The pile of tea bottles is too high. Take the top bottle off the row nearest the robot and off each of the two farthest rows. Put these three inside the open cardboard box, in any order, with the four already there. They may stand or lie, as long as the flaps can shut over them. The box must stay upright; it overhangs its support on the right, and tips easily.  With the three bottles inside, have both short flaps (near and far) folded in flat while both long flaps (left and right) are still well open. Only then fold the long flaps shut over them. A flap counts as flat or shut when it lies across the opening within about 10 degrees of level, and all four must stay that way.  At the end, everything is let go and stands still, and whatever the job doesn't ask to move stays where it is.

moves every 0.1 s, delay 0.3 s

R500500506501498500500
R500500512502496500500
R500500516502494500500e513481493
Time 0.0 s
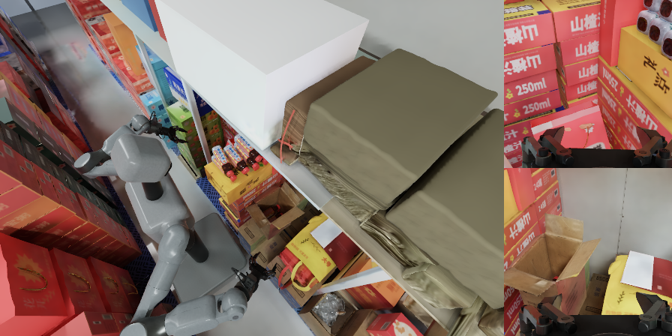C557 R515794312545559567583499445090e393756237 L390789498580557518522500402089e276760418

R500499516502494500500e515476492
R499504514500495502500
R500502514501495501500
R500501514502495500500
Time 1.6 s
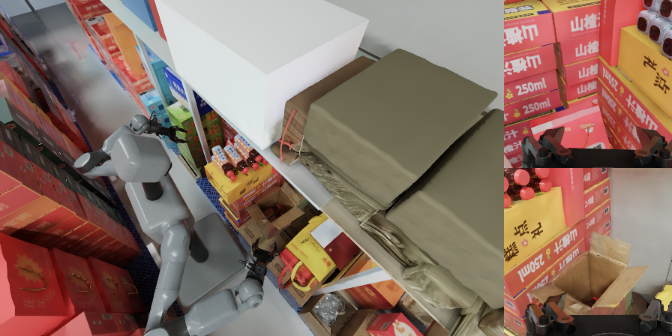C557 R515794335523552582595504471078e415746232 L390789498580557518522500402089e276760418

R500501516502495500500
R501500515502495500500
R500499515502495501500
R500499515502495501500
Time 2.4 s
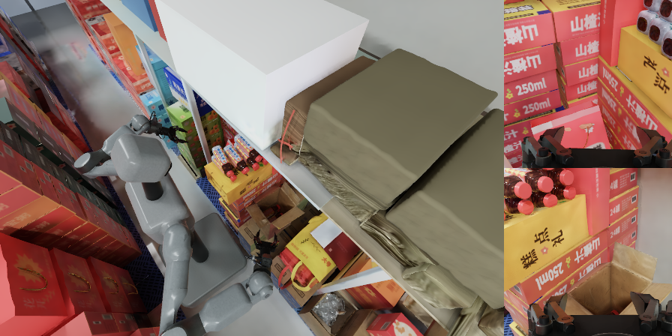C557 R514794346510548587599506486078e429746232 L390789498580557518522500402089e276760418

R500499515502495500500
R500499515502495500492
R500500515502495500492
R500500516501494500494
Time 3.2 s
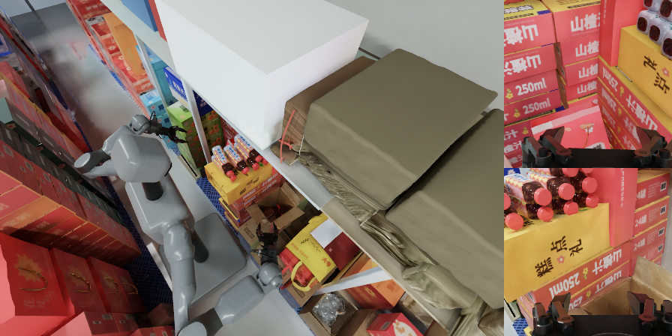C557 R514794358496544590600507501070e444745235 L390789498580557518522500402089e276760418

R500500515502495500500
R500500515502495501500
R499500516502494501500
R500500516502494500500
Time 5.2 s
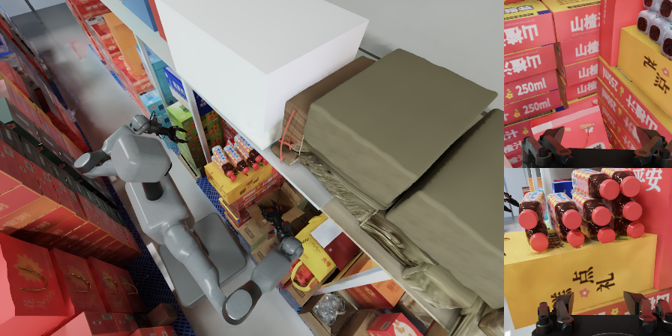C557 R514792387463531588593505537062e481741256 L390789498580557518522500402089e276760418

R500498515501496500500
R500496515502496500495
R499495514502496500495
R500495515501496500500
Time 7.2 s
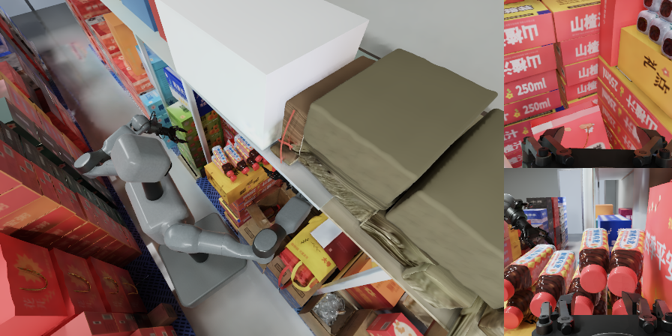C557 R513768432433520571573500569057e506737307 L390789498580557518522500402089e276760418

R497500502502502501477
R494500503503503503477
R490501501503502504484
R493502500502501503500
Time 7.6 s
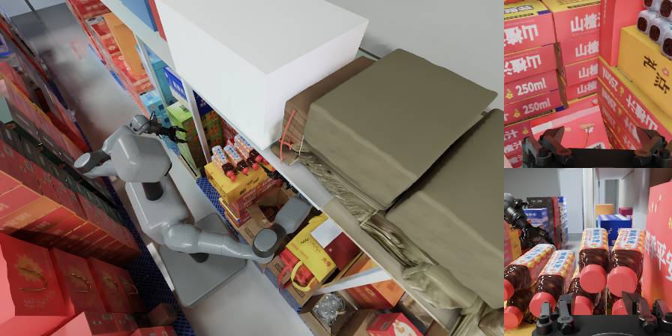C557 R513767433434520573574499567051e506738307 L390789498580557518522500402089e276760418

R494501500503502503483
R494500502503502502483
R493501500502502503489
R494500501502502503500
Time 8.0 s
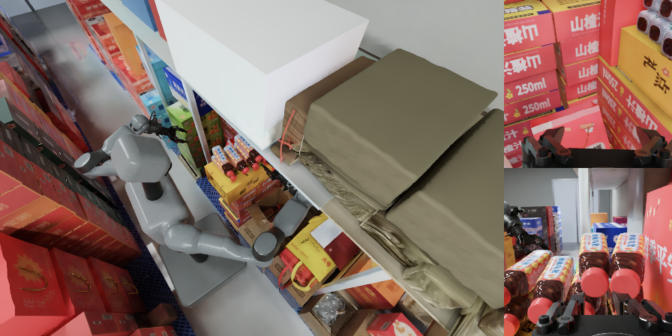C557 R511767434436514575576500565030e506739304 L390789498580557518522500402089e276760418

R494501501
R495501502
R496500503
R496500504
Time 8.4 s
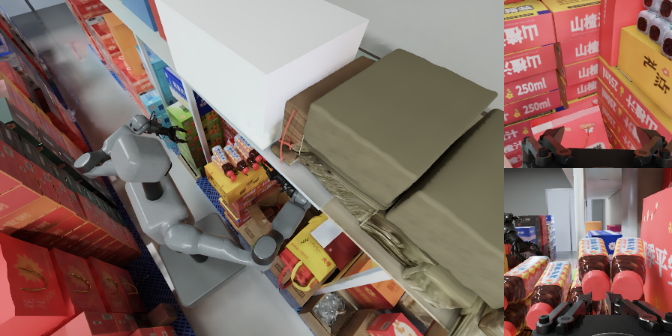C557 R508768434437511577578501563019e505741301 L390789498580557518522500402089e276760418

R495500504
R494500504
R494501504
R494501505
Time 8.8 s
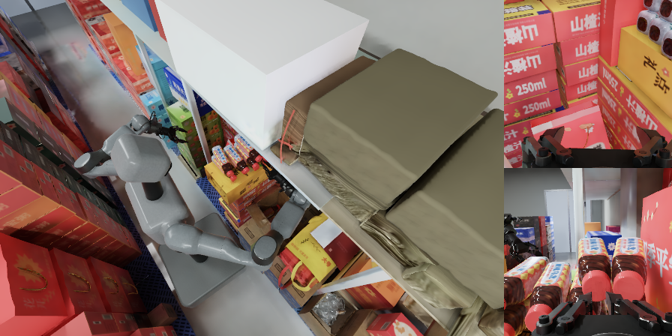C557 R508768436437510577578501563019e505741301 L390789498580557518522500402089e276760418

R494501505
R495501504
R496501502501499500540
R497500501501499500540
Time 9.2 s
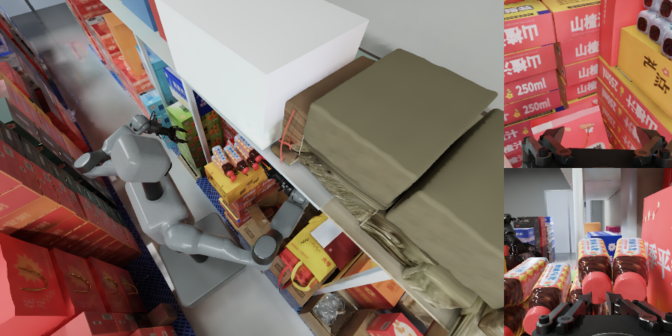C557 R506768437437510577578501563019e506741302 L390789498580557518522500402089e276760418

R498501501500500500530
R500500501500500500511
hold
hold
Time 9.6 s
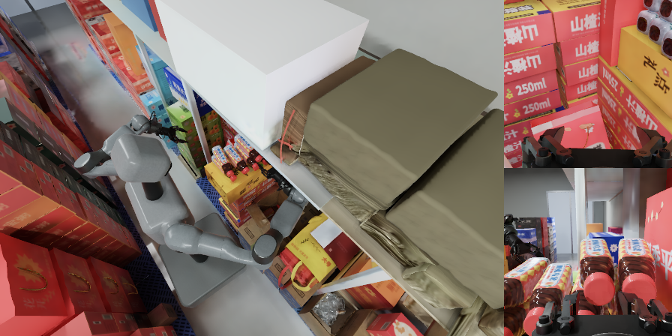C557 R506768438437510577577500563057e506741303 L390789498580557518522500402089e276760418

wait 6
R496501503500500500492
R493502507500500500492
R490503508500500500492
R489503508
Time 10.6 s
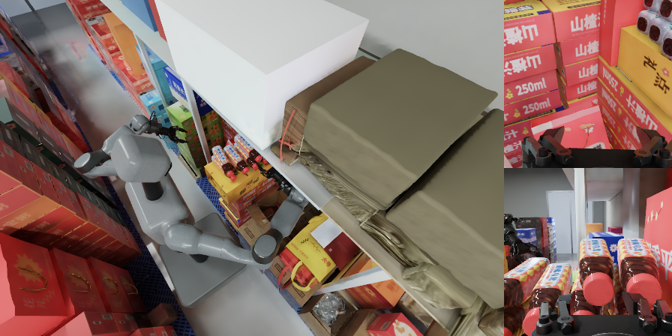C557 R506768438437510577577500563057e506741303 L390789498580557518522500402089e276760418

R491502507
R493502507
R496502504500499500460
R497501502500499500460
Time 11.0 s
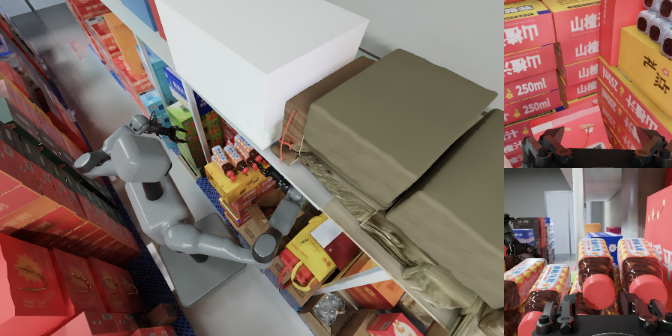C557 R503769441437510577578500563049e506742304 L390789498580557518522500402089e276760418

R499500500500500500462
R499500500500500500463
R499500500500500500463
R498488501496500497490
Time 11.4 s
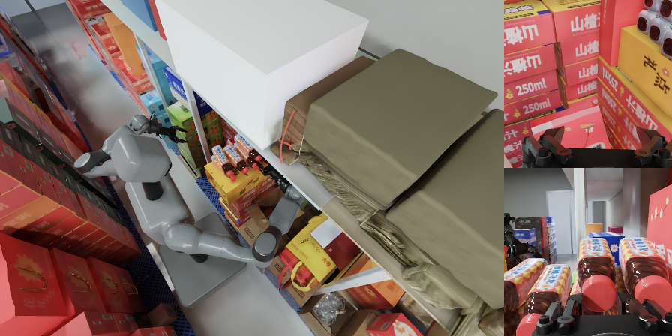C557 R502769442437510577577501563038e506742305 L390789498580557518522500402089e276760418

R497476502492501494490
R496464503492500491490
R497459503493500491490
R498455503493500492490
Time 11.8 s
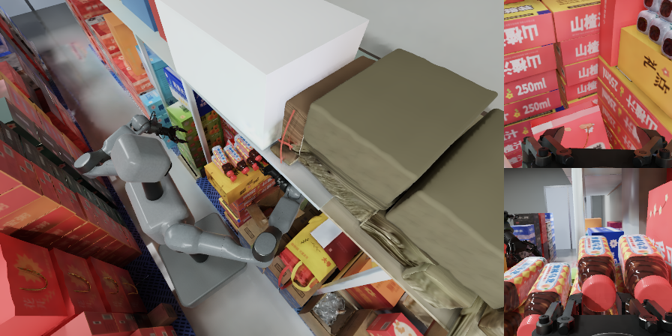C557 R501767443438517577578503563038e506738304 L390789498580557518522500402089e276760418

R497452503493500491490
R498450504493500491490
R499448504493501491490
R499448504492501490490
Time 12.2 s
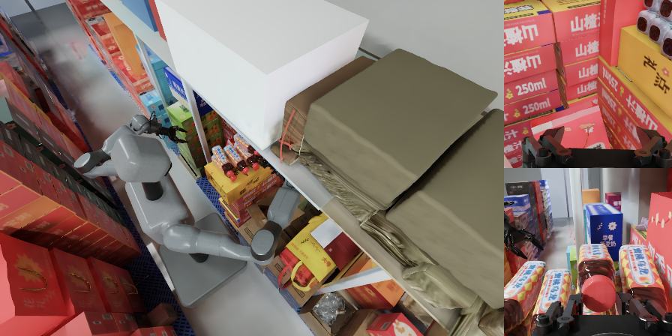C557 R500754443441534573578503562038e505726305 L390789498580557518522500402089e276760418

R499448504492500490490
R499448505492500491490
R499449506492501491490
R499465505497500494490
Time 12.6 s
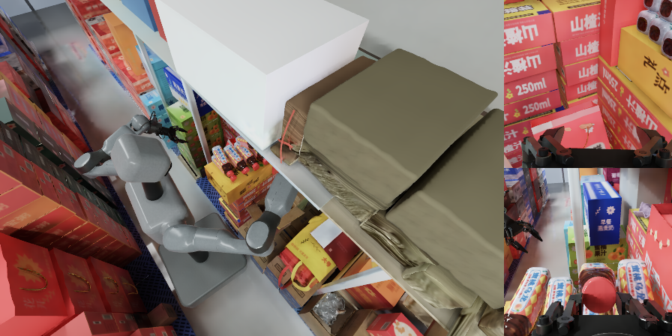C557 R500737444446551567579503561038e502712310 L390789498580557518522500402089e276760418

R498481504501500497490e492483505
R500494501e496491500
R500494500
R498493500
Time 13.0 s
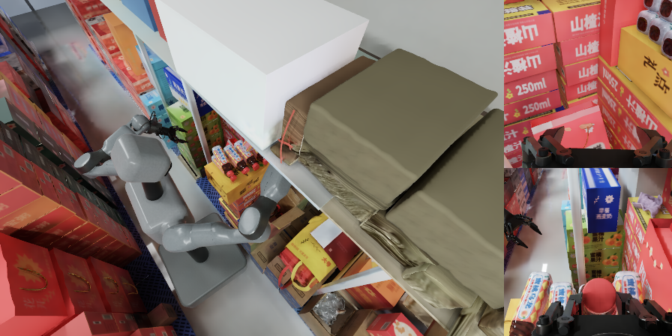C557 R500726445451560563580501560038e498701317 L390789498580557518522500402089e276760418

R498493500
R499494500
R500496500
hold
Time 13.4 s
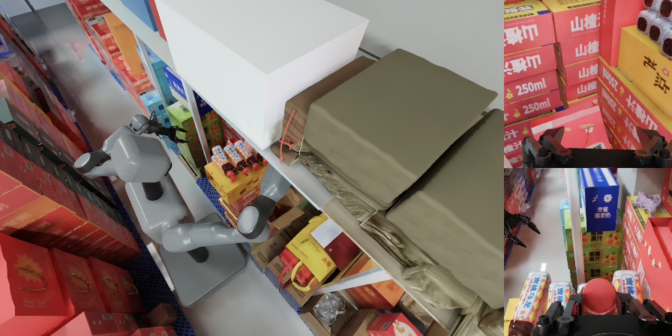C557 R500725445452560563580501560038e497700317 L390789498580557518522500402089e276760418

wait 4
R511500488500502499490e499499491
R536500458499507498490e496499466
R560502423499512498490e491502438
R569505402500515500490e487508423
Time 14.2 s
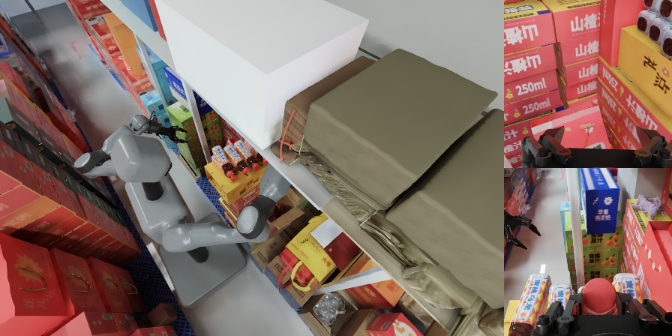C557 R500724444452560564580500560038e496700312 L390789498580557518522500402089e276760418

R556509405501514502490e484514428
R533510434501509502490e487513450
R512506471501504501490e494507477
R501502494
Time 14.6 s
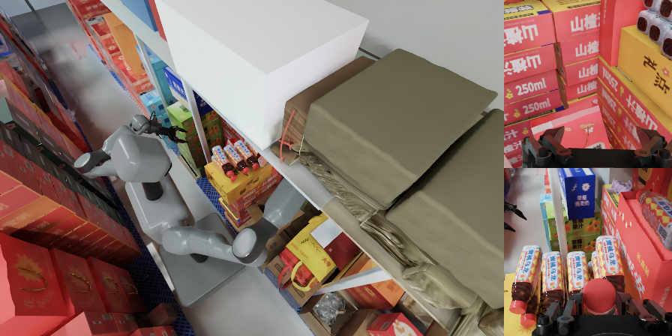C557 R524726411464561571589500545038e493701294 L390789498580557518522500402089e276760418

R497501500
R498501500
R499502500
R499502501
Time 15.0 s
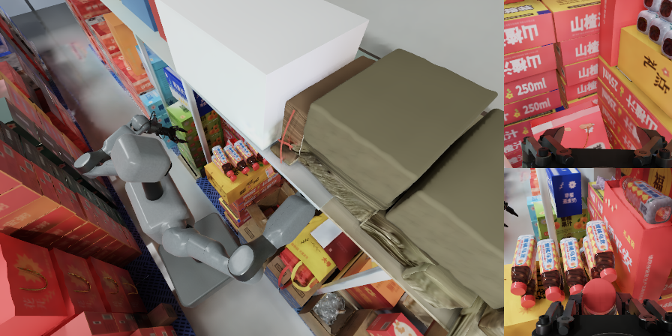C557 R527727404466559573591500542038e491703284 L390789498580557518522500402089e276760418

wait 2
R506523506496501499490e504499509
R521579519486502497490e513501529
R530644525474502495490e523506554
R517609516480500498490e518506541
R508616507480497497490e517512545
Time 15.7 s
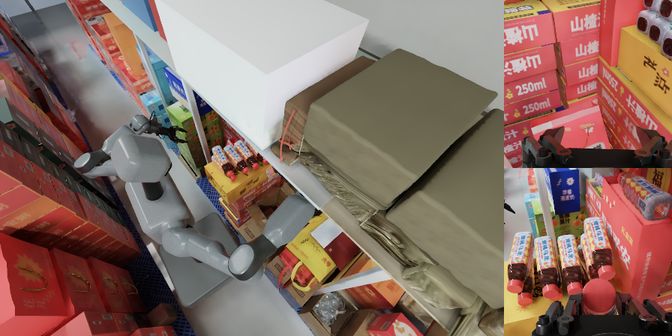C557 R531738407469565570591500540038e493704289 L390789498580557518522500402089e276760418

R511624505480496493490e517517550
R503619496480496495490e515519545
R493556496490497500490e507511522
R499510501
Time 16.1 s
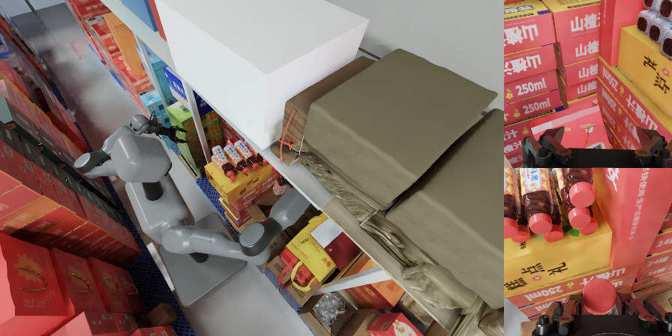C557 R540789412476585547591504540038e499707304 L390789498580557518522500402089e276760418

R502499501
hold
hold
hold
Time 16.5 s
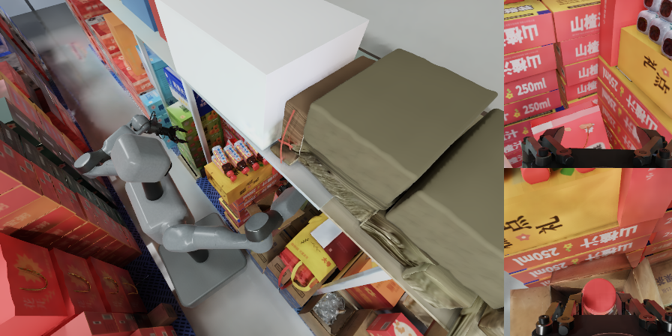C557 R538802411474588539590508542038e502710312 L390789498580557518522500402089e276760418

R502509502e502504503
R506532505e506515511
R508563509e510530521
R505591509e512544528
R497608508e511555531
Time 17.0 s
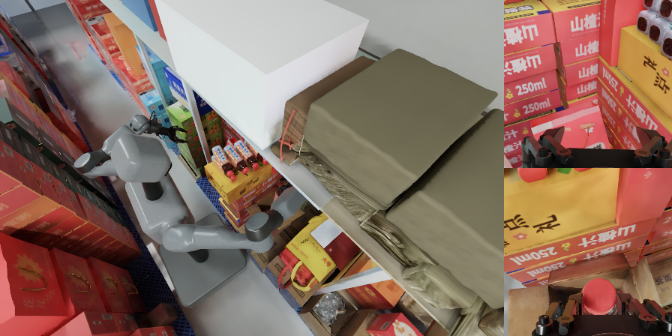C557 R540807412475589539590506542038e503715315 L390789498580557518522500402089e276760418

R490612504e507560529
R483604502500500502490e503558525
R481584500e499548519
R485554497e498532512
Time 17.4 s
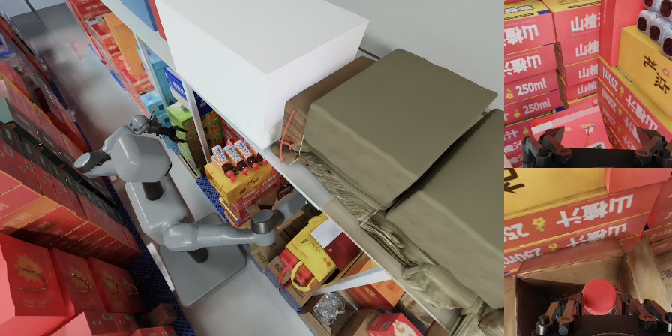C557 R541845416476589539591506542038e506731324 L390789498580557518522500402089e276760418

R493523497e499514505
R499504501
R502499502
hold
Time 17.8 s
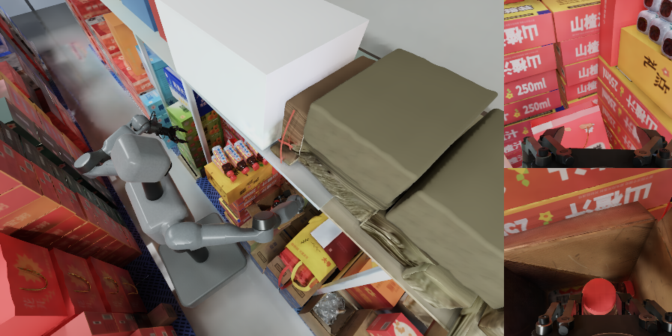C557 R536868416474588539590508542038e506745330 L390789498580557518522500402089e276760418

hold
hold
hold
R496501505
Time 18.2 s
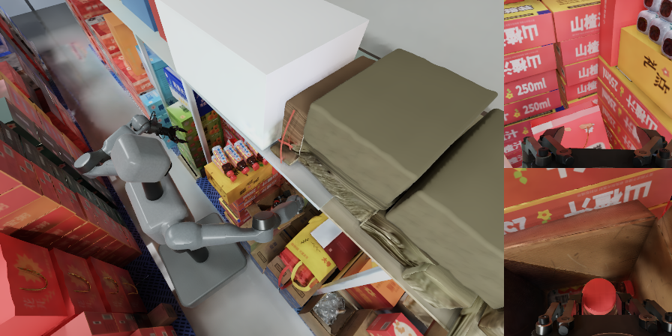C557 R536868416475588540591507542038e506746331 L390789498580557518522500402089e276760418

R494503510
R491505513
R492504510
R494504509
R494504511500499500490
R492505513
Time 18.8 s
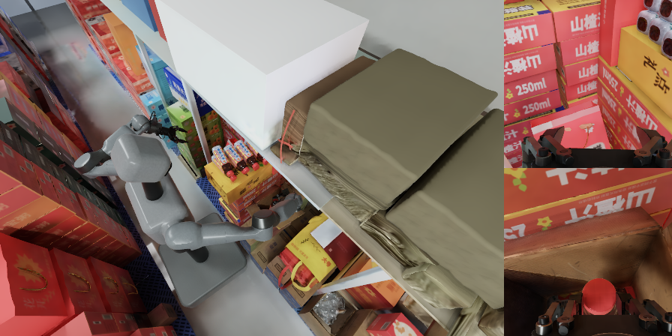C557 R534869420475588540590507542038e506746333 L390789498580557518522500402089e276760418

R493504510
R495507508
R496510507
R496512507
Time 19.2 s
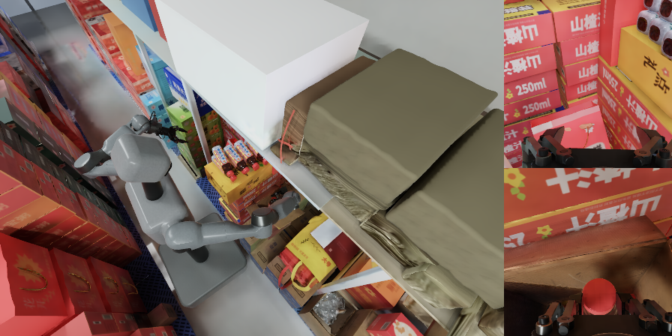C557 R531871424474588540590507543038e505748336 L390789498580557518522500402089e276760418

R497509504
R499505501
R499504499500500500515
R499504499500500500515
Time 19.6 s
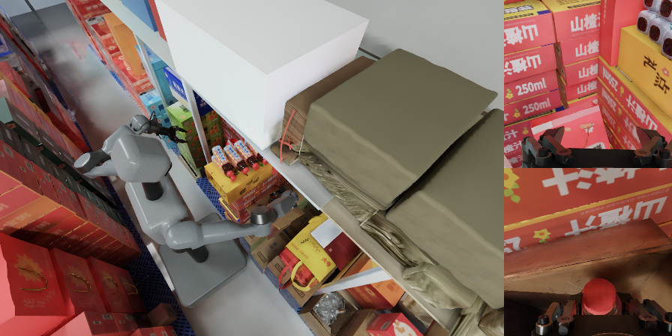C557 R530874427474588540590507543038e504750338 L390789498580557518522500402089e276760418

R498504499500500500513
R498504498
R498504497
R498503497
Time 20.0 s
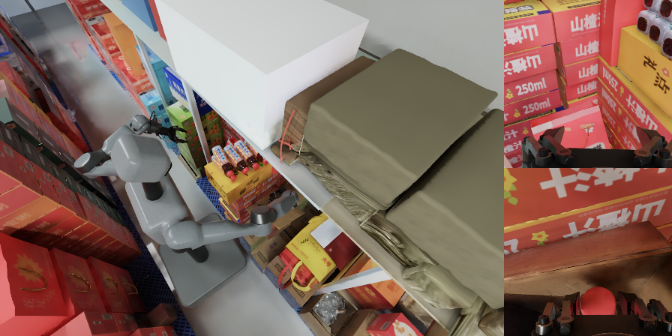C557 R530874428475588541590506543052e504751339 L390789498580557518522500402089e276760418

R499502498
R503487493
R507471487
R513458487
